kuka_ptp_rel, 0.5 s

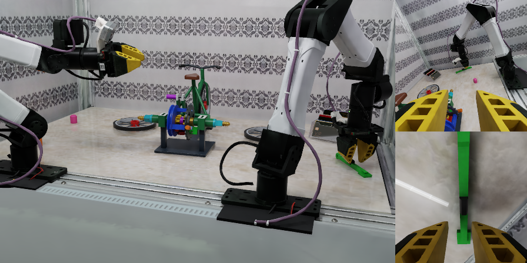R joints -30 107 71 -52 -2 -59, 290 -474 32, 2 0 -100, 47 -88 1, 26. L joints -29 43 23 20 52 15, 163 67 273, 18 -98 0, -95 -17 -25, 30. Camera -865 -412 398, 92 29 -27, 30 -95 1

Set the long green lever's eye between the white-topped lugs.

R: PTP_REL {A1 -0.10, A2 0.77, A3 -1.05, A4 1.44, A5 -0.28, A6 -0.04}
R: GRIP(25.8)
L: GRIP(30.1)
